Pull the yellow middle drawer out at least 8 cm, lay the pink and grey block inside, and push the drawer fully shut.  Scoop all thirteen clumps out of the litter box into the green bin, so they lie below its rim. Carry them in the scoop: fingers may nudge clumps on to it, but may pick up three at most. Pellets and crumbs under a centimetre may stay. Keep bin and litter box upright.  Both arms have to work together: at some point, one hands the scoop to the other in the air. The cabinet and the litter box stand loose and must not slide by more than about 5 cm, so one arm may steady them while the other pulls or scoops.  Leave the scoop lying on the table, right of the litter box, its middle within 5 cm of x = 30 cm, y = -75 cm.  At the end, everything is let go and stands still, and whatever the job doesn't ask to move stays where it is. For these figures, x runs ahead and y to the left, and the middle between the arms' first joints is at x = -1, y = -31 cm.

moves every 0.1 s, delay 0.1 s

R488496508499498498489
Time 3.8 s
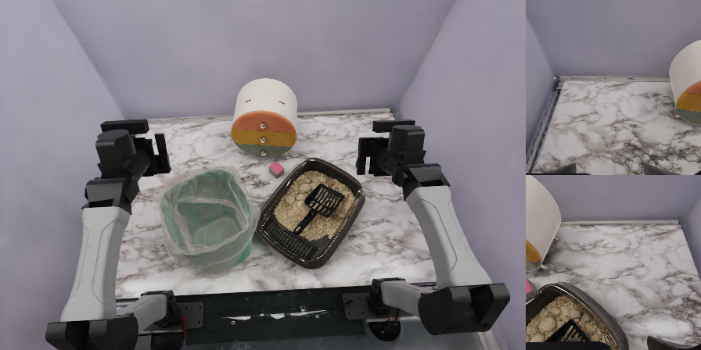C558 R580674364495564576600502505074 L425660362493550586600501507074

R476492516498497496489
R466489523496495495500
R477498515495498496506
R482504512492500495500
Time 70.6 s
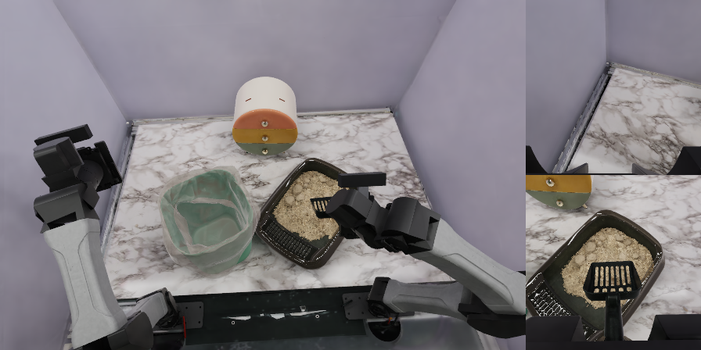C558 R553669316496577564600501505017 L400652344469555578593499537047

L494498508
L495498508
L494498508
L494499508
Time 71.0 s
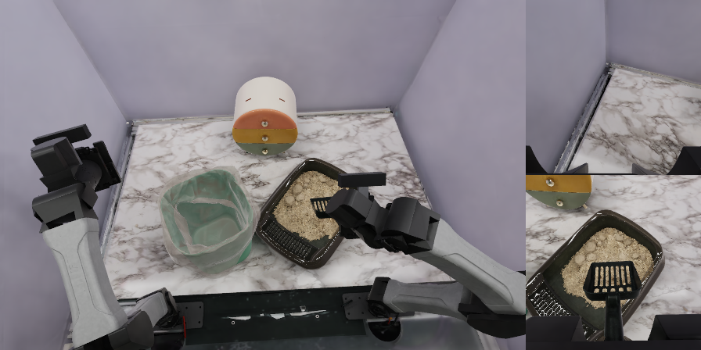C558 R553669316496577564600501505017 L400651344470555578593500536047

L495500507
L497500504
L498499502
hold
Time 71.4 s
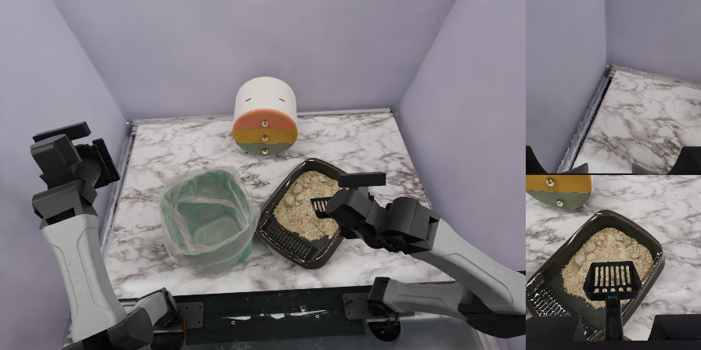C558 R553669316496577564600501505017 L399651346470554578593501536047

hold
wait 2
R492508502497507501490
R484515503493515502490
R479521505491521503490
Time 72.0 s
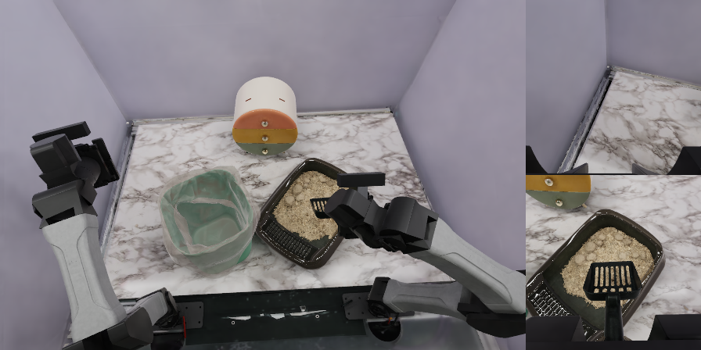C558 R552670316498578563600501502017 L399651346469554578593501536047

R477521506491524504490
R478518508492526507490
R479515508493527509490
R480514508493526509490
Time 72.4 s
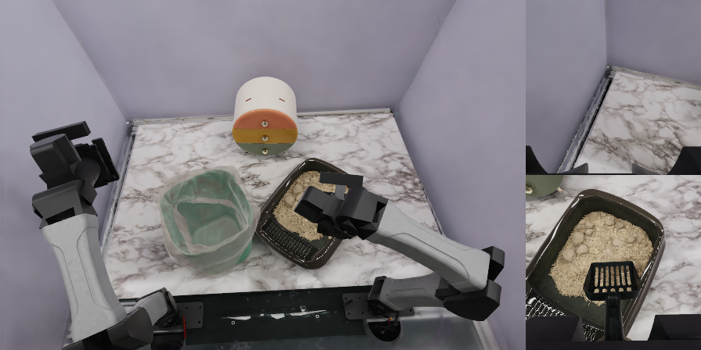C558 R545679318513584553598497481017 L399651346469554578593501536047

R483515508493526509490
R485514508494524509490
R487514507495524509490
R490511509496522508490
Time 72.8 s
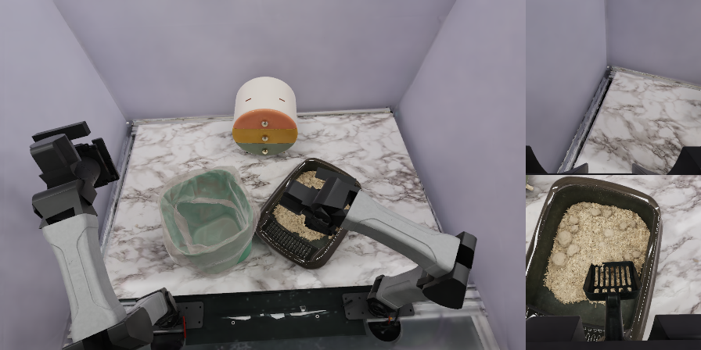C558 R541686320522587544591498459017 L399651346469554578593501536047

R493509511497521507490
R500504515498519506490
R505500518499517505490
R510498522500516503490
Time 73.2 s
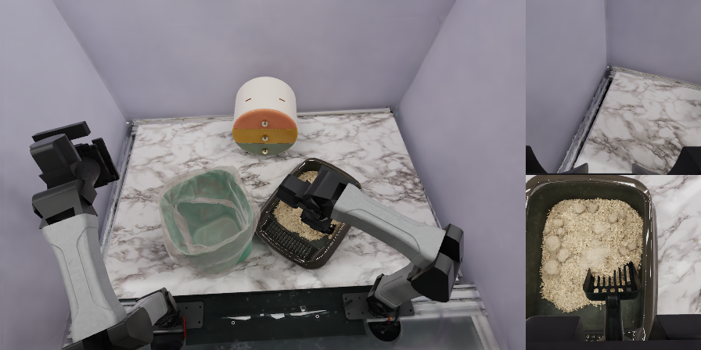C558 R540690323525590536582500442017 L399651346469554578593501536047

R512499524500514502490
R511499525500512501490
R510498525501511501490
R509497526501508502490
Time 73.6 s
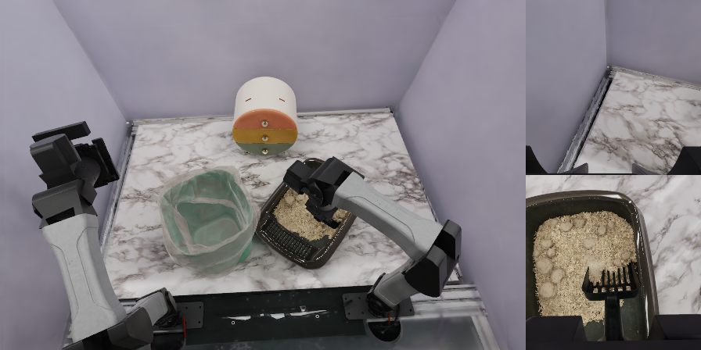C558 R544690329530590531573500431016 L399651346469554578593501536047

R511497525501505502490
R514497523501499501490
R516499523501495500490
R517499523501491500490
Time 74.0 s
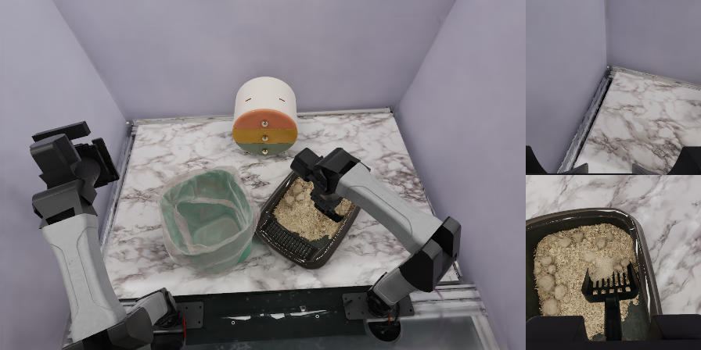C558 R547689336530591530569501427015 L399651346469554578593501536047

R517498521501488500490
R515497521501487500490
R513496521502487501490
R511496524502490501490
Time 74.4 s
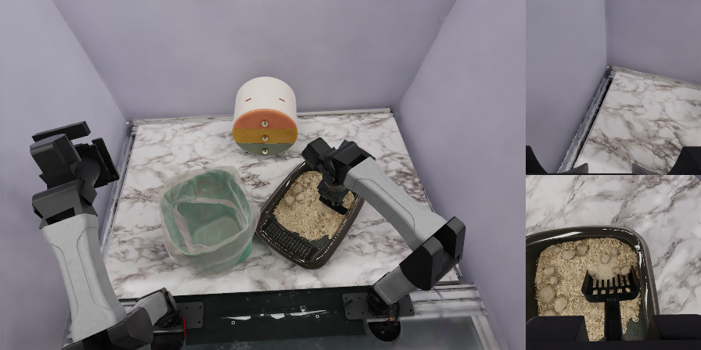C558 R553689342529590532575499434014 L399651346469554578593501536047

R508496527503493501490
R504497528503497501490
R500497529503499501500
R498496528504501501500
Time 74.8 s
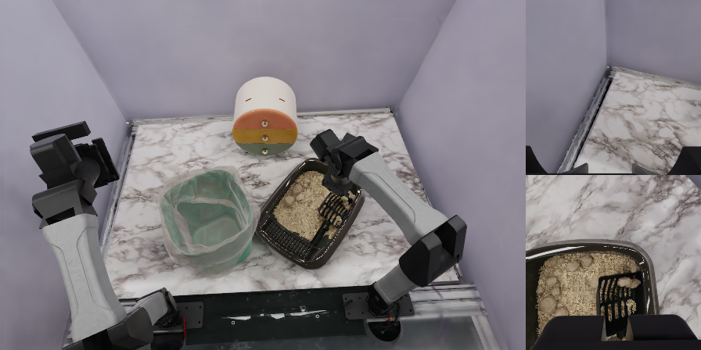C558 R556689348528590533578499437000 L399651346469554578593501536047

R499496526505503500500
R500500500500500500500
R500500500
R501500498
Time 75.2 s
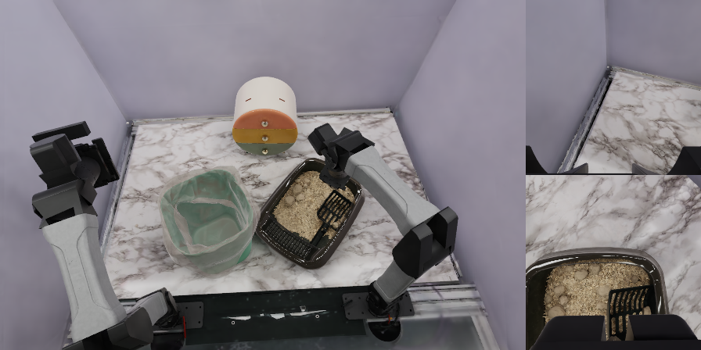C558 R555690352529590534577499437000 L399651346469554578593501536047

R501498500
R501498500
R501498500
R501498500
R500498500
R500498499
R504489496502499500540 L515499499500500500483
R508480493503498500540 L530497498501500500483
R511471490504497500537 L543495497501500499494
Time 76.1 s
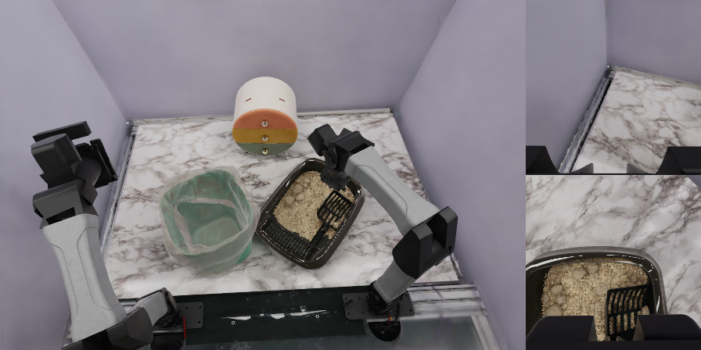C558 R556690352529590533578498437018 L401651347470554578594501535029

R510471492504497500516 L532494493502498499508
R511474493507495500500 L527494491502495499500
R511482493508493498500 L527494491502494500500
R512486492509491497500 L537493492502496500500
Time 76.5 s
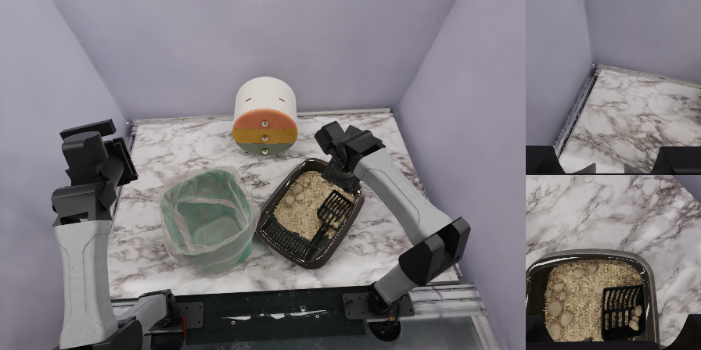C558 R558683349527589538580501441045 L414650347474554580595501531030

R510491495508493497500 L526494493502495499500
R509493498509492497500 L522493492502493499500
R508494500511491497500 L524494494502493499500
R509494498512490496500 L535496495501495499500
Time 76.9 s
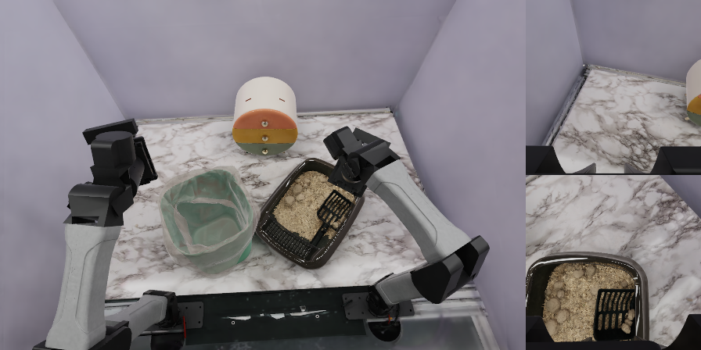C558 R561681346525585546585503447045 L426648346475553581595500530030

R507492500511492497500 L526498497501495499500
R506491501512491497500 L523499496500494500500
R505493501512490497500 L525498495501494500500
R506495498513488496500 L535496495501495500500
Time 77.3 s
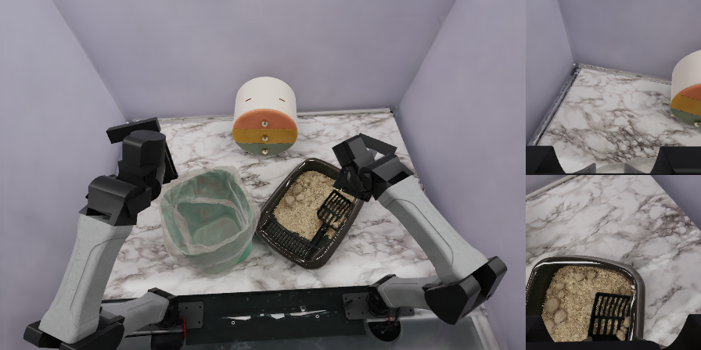C558 R564679344522580555589506456045 L438647346476553581596499529030

R504494500511491497500 L526497496501495499500
R504492501512490497500 L524500497501495500500
R504492502512490497500 L525500496501495500500
R506495499513488496500 L534499496502497500500
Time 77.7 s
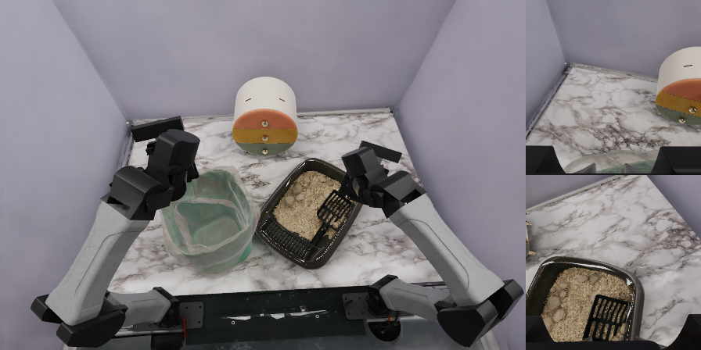C558 R566678342517574565594508466045 L450646346477553582596499528030

R505494500510491497500 L527499498502497499500
R504493500511490497500 L525503499502498500500
R503493501511489498500 L528504498502500500500
R504496497512487497500 L536504499502502500500
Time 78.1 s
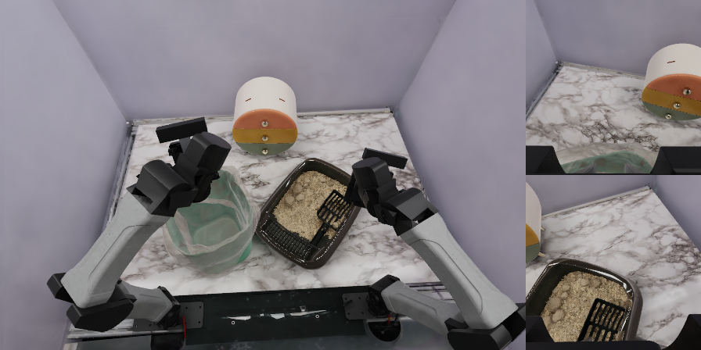C558 R568677340512567573597508476045 L462646346478552582596499527030

R503495499509490498500 L528503500
R502494500510490498500 L527507501502502499500
R502494500510489498500 L529509500502503499500
R504497497511487497500 L538511501503506499500
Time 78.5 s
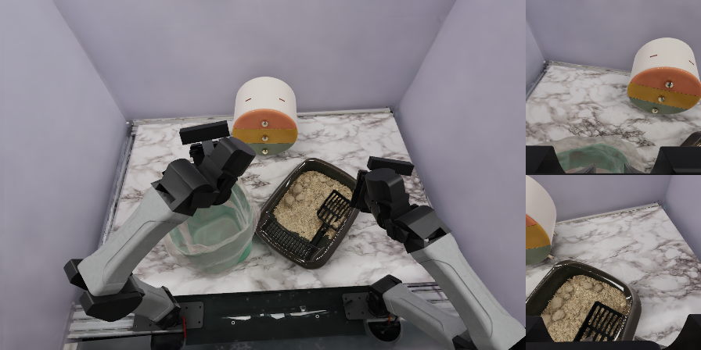C558 R570676338506559580599508487045 L472648345482552583598499522030

R502496498509490498500 L533510503503505499500
R500494499510489498500 L534515505503506499500
R500494499510488498500 L536517506503507499500
R503497497511486497500 L543520505503510498500
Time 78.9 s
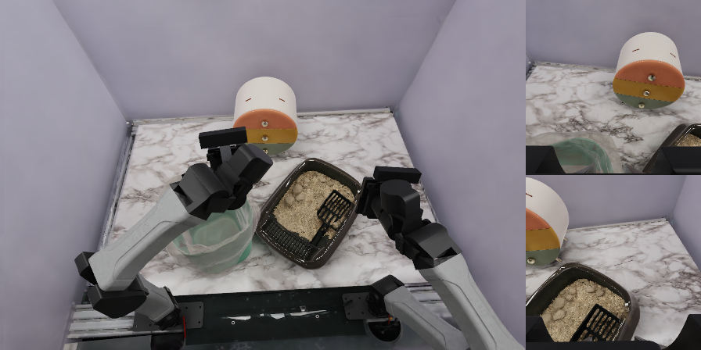C558 R572675336500551586600507497045 L481652346487552585599499516030

R501496497509489498500 L537516505503509498500
R498494498509487497500 L538518505502511498500
R497494498510486497500 L541519505502513498500
R500497497510485497500 L548524504502515498500
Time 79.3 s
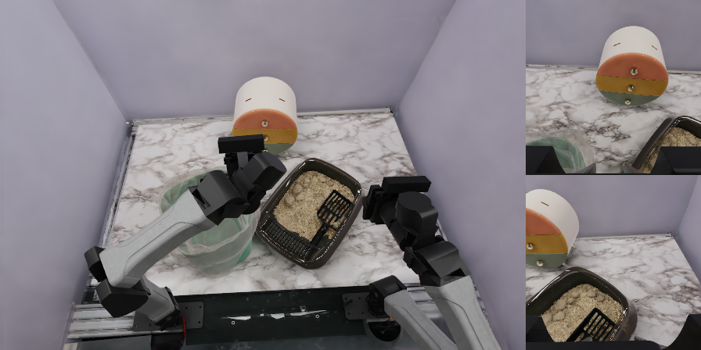C558 R575673334493542590600505506045 L491657347494550586600499507030

R499499496508487497500 L542521503501513498500
R494497499506489498500 L543521503501513498500
R490497502504491499500 L544521503502514498500
R492500503502494500500 L548524502502516498500
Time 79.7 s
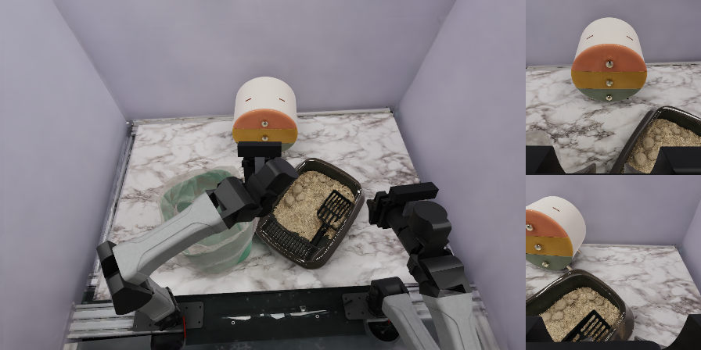C558 R577672332487536592599501513045 L501664348504550586600499496030

R495501503501496500500 L541522501502514499500
R496501502 L542522502502514498500
R497501502 L543521502502514498500
L548523501502516498500
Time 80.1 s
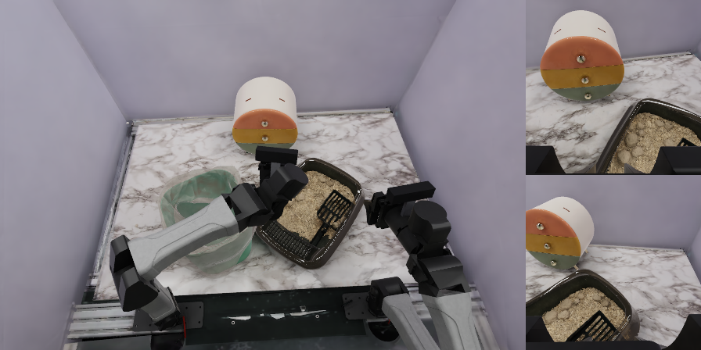C558 R575672333483535592598501518045 L512670350514550585599499484030

L541521500501514498500
L541523499501514499500
L542523499502515498500
L547526499502516498500
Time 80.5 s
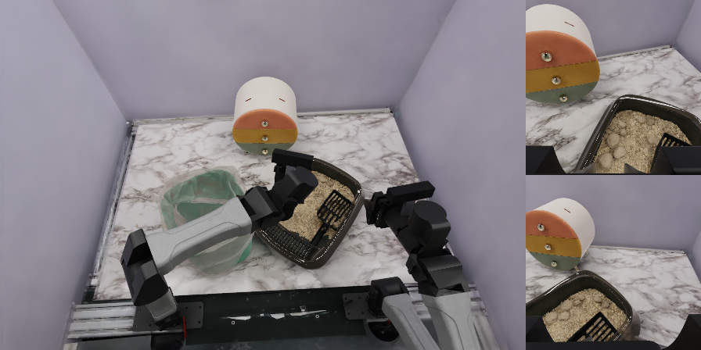C558 R575672333482535592598501518045 L523676351524550583596498473030

L539523498501514499500
L539525498501514499500
L540524498502514499500
L544526498502515498500
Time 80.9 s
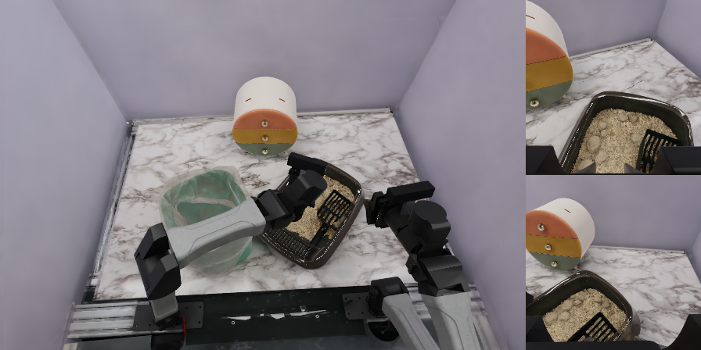C558 R575672333482535592598501518045 L533684352534550580592498462030

L540533497502514498500
L534533497502512498500
L527529497502510497500
L519520497502507498500
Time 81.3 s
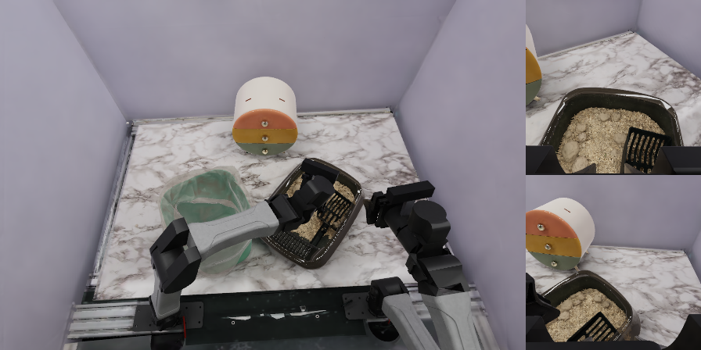C558 R575672333482535592598501518045 L543693353542550576588498452030

L514519496502506498500
L510518496502504498500
L507521496501503499500
L506521496501503499500
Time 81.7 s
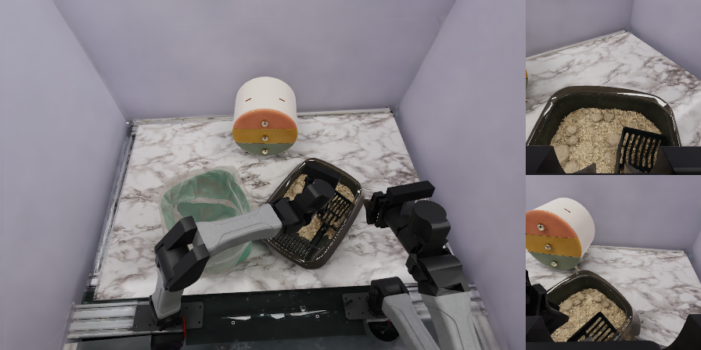C558 R575672333482535592598501518045 L546697353545548575586497449030

L506520496
L506519496
L506517496
L505518496
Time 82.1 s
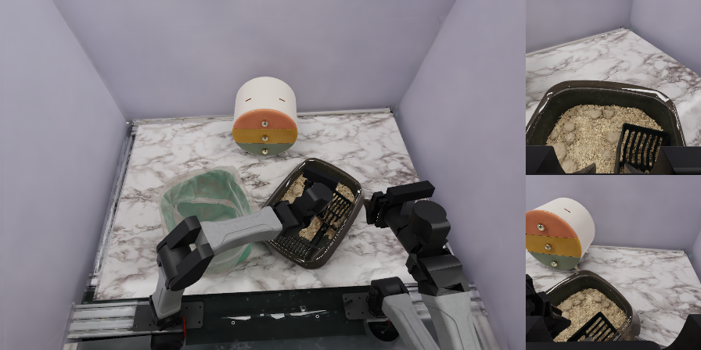C558 R575672333482535592598501518045 L546701353546548575586497449030

L504517496
L504515495
L504512495
L504510495
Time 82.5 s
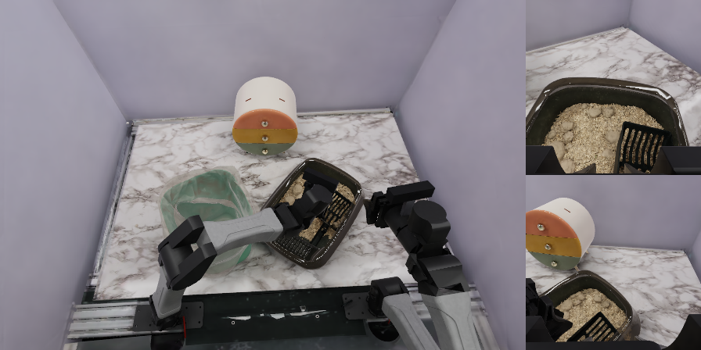C558 R575672333482535592598501518045 L546703353546547575586497449030

L503510495
L503511495
L503510495
L502507497
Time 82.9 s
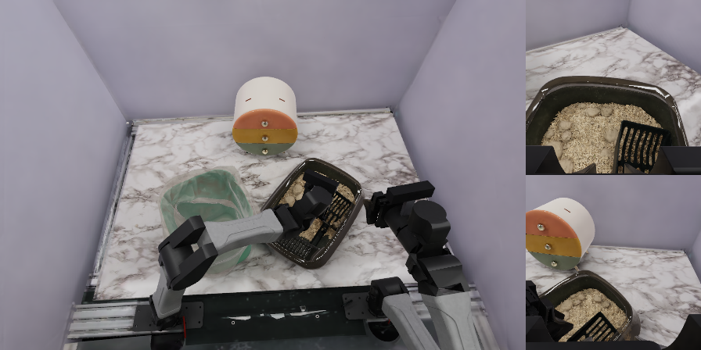C558 R575672333482535592598501518045 L547705352547547575585497448030

L501502499
hold
L500497501
L499498501
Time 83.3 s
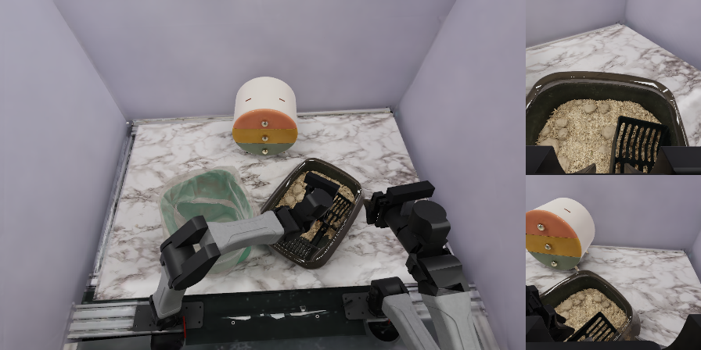C558 R575672333482535592598501518045 L548706352548547574585497447030

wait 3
L501511502
L504522504501499500500
L505530504
L504534504
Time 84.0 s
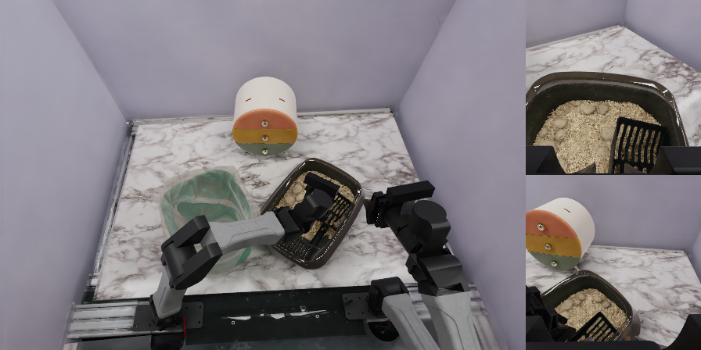C558 R575672333482535592598501518045 L548708352548546574585497447030

L502529504
L503519505
L503508505502499498500
L503502504502499498500
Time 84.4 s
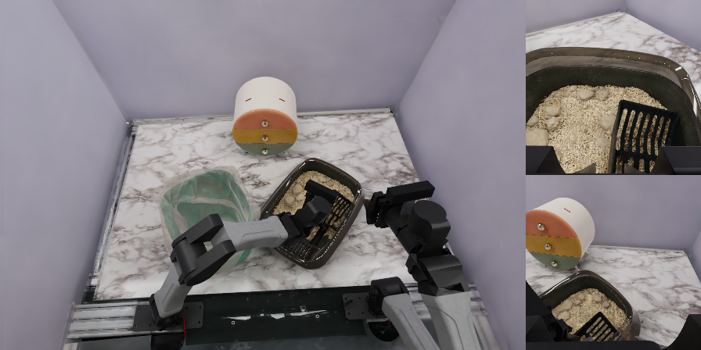C558 R575672333482535592598501518045 L549718352547548574585498447030

L502500503
L501501503
L499502503501499500470
L499503502501499501470
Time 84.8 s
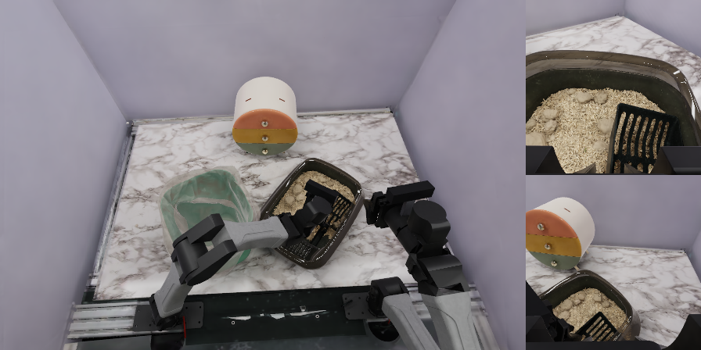C558 R575672333482535592598501518045 L550718353548547574585497447024

L499503502501499501483
L499503501
L499501501
L499498501
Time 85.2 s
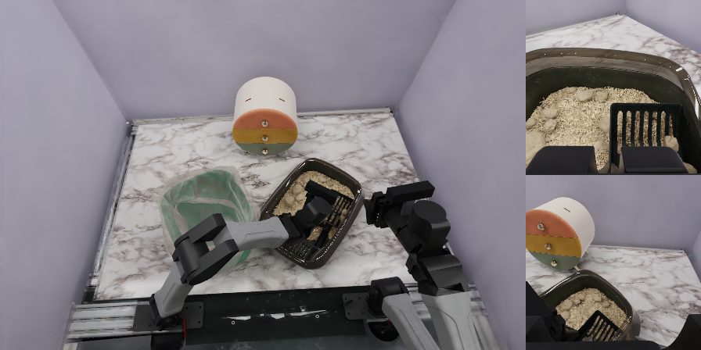C558 R575672333482535592598501518045 L549719353548547574585498447000

L500497501
L500497501
L498492503500498500500
L495487505499496502500
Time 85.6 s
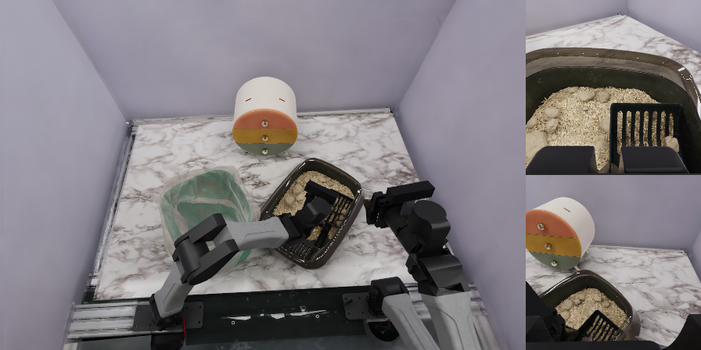C558 R575672333482535592598501518045 L549719353547547575585499448000

L493481506499494503500
L493475507499493503500
R494499497501502501500 L491470509500491501500
R488499493502504502500 L490467510501490499500
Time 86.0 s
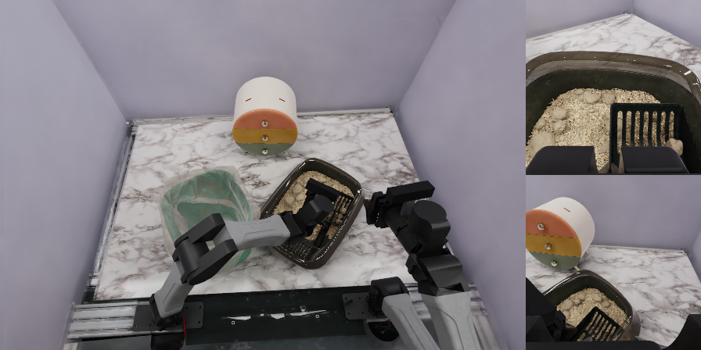C558 R575672333482535592598501518045 L548717355542548577587502451000

R484498491503506502500 L488463511503488496500
R490497490504511503500 L488458513505487494500
R497497493504515503500 L490447513505489493500
R500497494504518504500 L493438511505490492500
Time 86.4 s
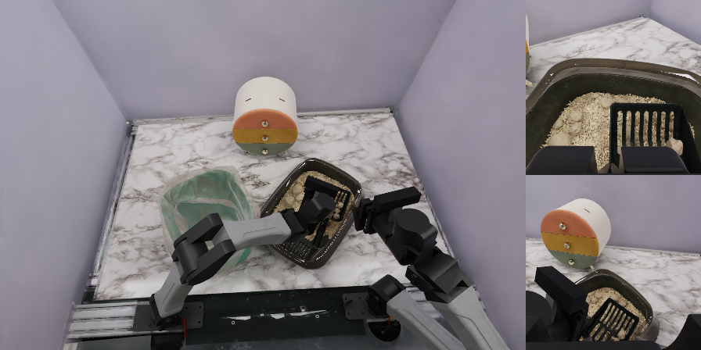C558 R565672329476533591597502524045 L544714357534547581591505459000

R499499493505519504500 L495431509503492492500
R496502492505519505500 L494430506501493492500
R494506491506518505500 L487440503498490492500
R495508491508519506500 L479453501495487492500
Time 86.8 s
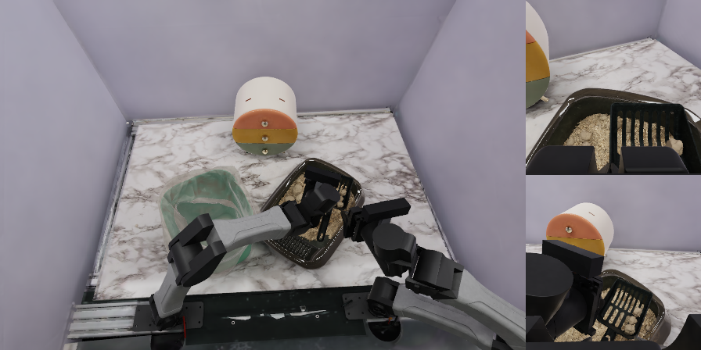C558 R558673325480530593598504520045 L544700360531542585594501466000

R498517491510514507500 L472468500492484492500
R500525492511510508500 L468477499490482492500
R504524495510507508500 L472481499491484493500
R499518496509504509500 L471479498492483491500
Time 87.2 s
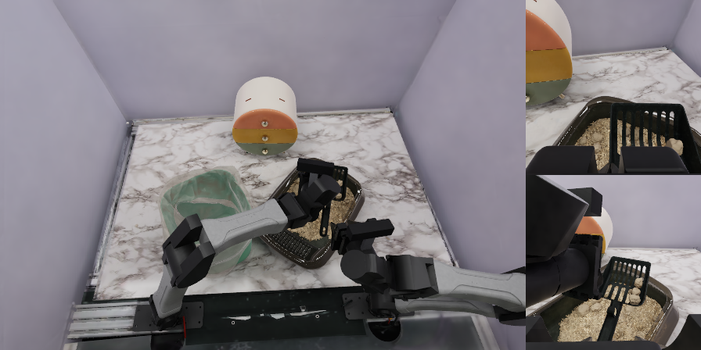C558 R554682320485525596599503515045 L538695360521546586598494479000

R492511497509501511500 L473476498493484490500
R487510497508499511500 L474474498493484489500
R484504499505500510500 L477473499494485490500
R482495500504501509500 L480473499496487490500
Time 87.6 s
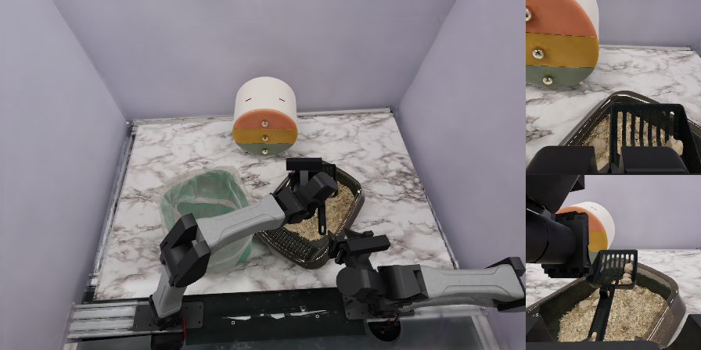C558 R553691318482518597598506517045 L532695360511552585599488494000

R482489501503502508500 L482475498497490492500
R484490500502502507500 L484477497497492493500
R486490500502502507500 L486477498498493493500
R487489500501501508500 L488475499499493493500
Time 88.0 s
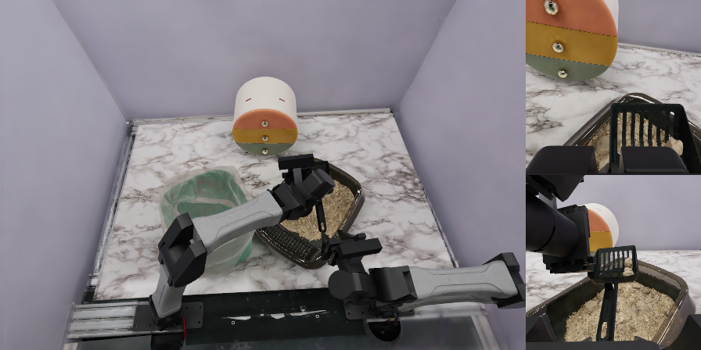C558 R548692318483516597598506517045 L528695359506555583599484504000

R486487500501501509500 L488474499499493493500
R486486500501501509500 L489472499499493493500
R488486500501501508500 L490473500500494493500
R490485500501501509500 L491475500501496494500
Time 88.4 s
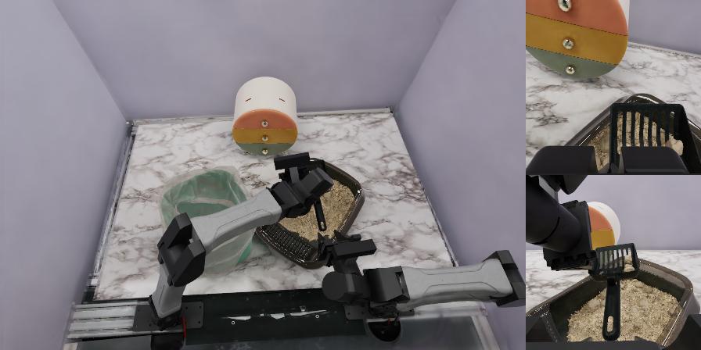C558 R546693318483516597598505517045 L526695359503557582598482509000

R492484501501501509500 L493477499501497495500
R493484501501501508500 L493477499501498496500
R494484501501501508500 L493478499501498496500
R495485500501501507500 L494477499501498496500
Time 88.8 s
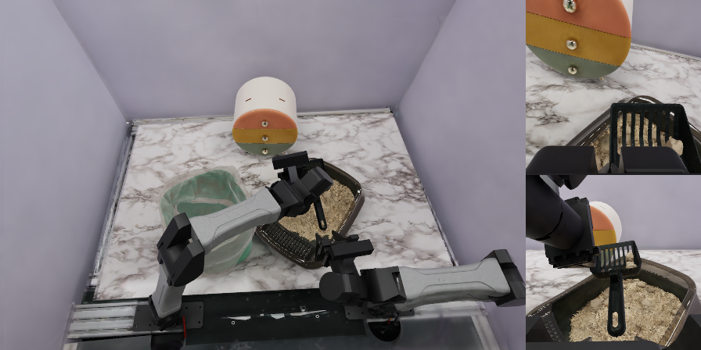C558 R545693318483516597598506517045 L525694359502557582598481511000

R496487500501501506500 L496478499501498496500
R498492500501501504500 L498483500501499496500
R499498500 L499493500
L499502500
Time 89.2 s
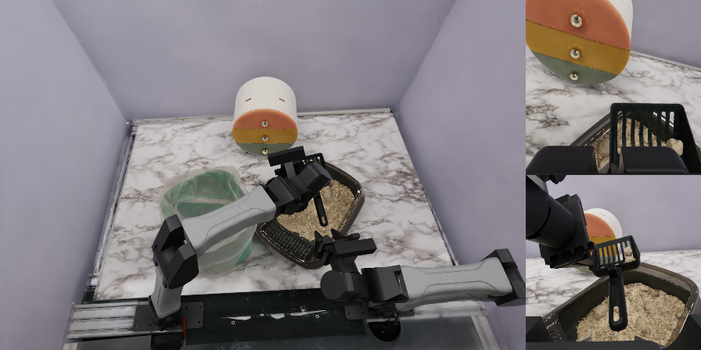C558 R544689318483515597598511516045 L524687359503556583596476512000

L500508500
L501508499
L501508500
L501508499
L501508500
L501508500
L501507500
L501507500
R502499506501500493500 L501507500
R502496511501500486500 L501507499
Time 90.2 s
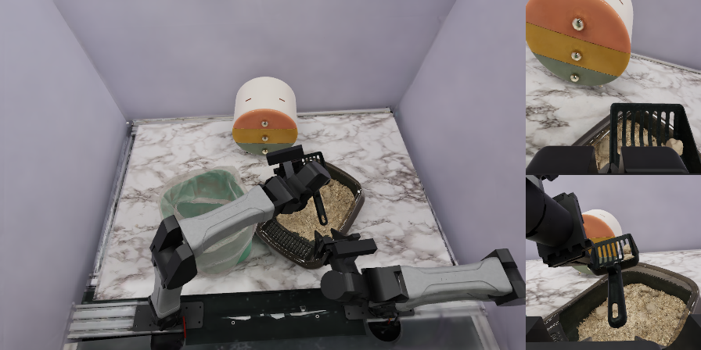C558 R543689318483514597598512516045 L524687359503556583596476512000

R502495515502500480500 L501505500
R501497517501499477500 L501502500
R498497516501497480500
R496499517500496483500
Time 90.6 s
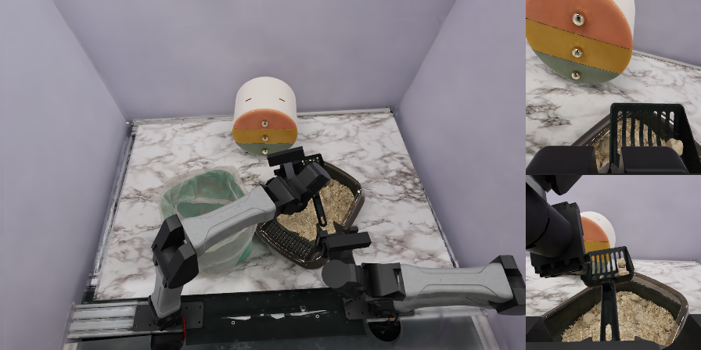C558 R545686322489514598599497512045 L523689359502557582597478512000

R495500515500496489500 L501498500
R495502514500496493500
R494505511499495495500 L501498500
R495506507499495496500
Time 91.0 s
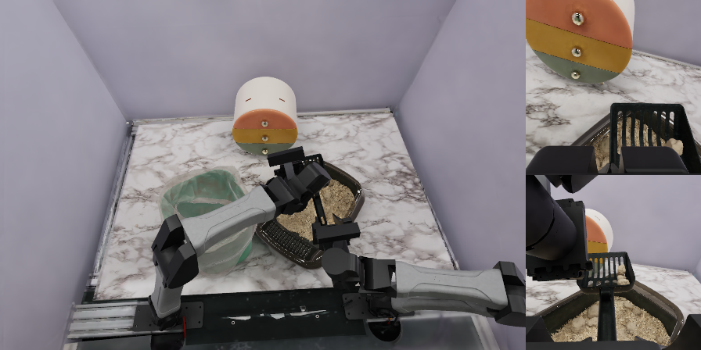C558 R544685327491514599599487511045 L524689359503557582597477512000

R495506507499496496500 L501498500
R495506507499496497500
R497507509499497497500
R497507509499497497500
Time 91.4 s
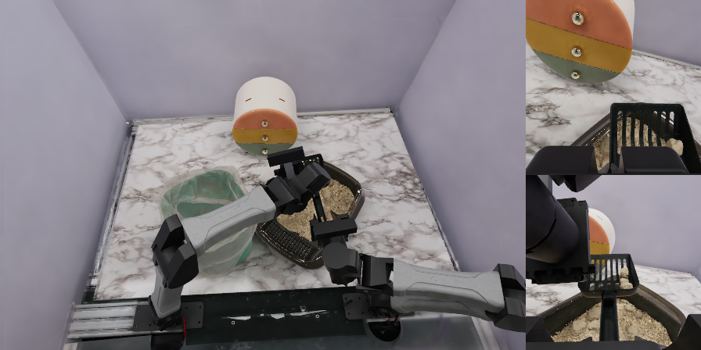C558 R544685329490514598598486512045 L524689359503557582597477512000

R497506506500497497500
R497506503499497497500
R498506501499497498500
R499506501499497498500
